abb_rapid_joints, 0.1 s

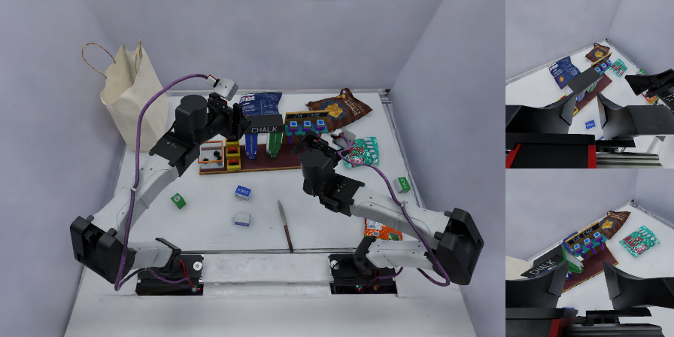R joints 51 67 44 5 65 38, 310 -147 256, 96 -25 -15, -29 -89 -36, 72. L joints -29 73 69 -10 11 -6, 347 71 333, 73 -64 -25, -62 -77 15, 43. Camera -171 40 954, 49 0 -87, -1 -100 0
T_ROB_R: MoveAbsJ [50.8,67.0,43.9,4.9,64.6,37.7], vmax, fine, tool0;
T_ROB_R: g_MoveTo 72.4;
T_ROB_L: MoveAbsJ [-29.4,72.9,68.8,-10.3,11.5,-5.7], vmax, fine, tool0;
T_ROB_L: g_MoveTo 42.5;

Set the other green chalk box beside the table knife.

T_ROB_R: MoveAbsJ [44.8,67.2,41.7,-1.1,68.1,42.8], vmax, fine, tool0;
T_ROB_R: g_MoveTo 71.8;
